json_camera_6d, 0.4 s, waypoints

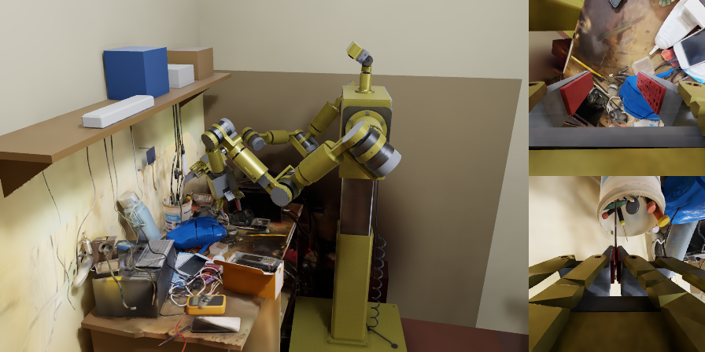R -347 15 2043, -78 60 -20, 45 31 -84, 2. L -127 135 1776, 16 73 66, -84 46 -30, 60. Camera 928, 0 -94 -34
{"right": {"position": [-0.347, 0.015, 2.043], "rotation": [0.439, 0.739, 0.512, 0.452, 0.311, -0.836], "gripper": 0.002}, "left": {"position": [-0.127, 0.135, 1.776], "rotation": [0.525, 0.505, -0.685, -0.836, 0.456, -0.304], "gripper": 0.060}}

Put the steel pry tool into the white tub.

{"right": {"position": [-0.349, 0.040, 2.050], "rotation": [0.441, 0.739, 0.510, 0.452, 0.308, -0.837], "gripper": 0.000}, "left": {"position": [-0.127, 0.135, 1.776], "rotation": [0.525, 0.505, -0.685, -0.836, 0.456, -0.304], "gripper": 0.062}}
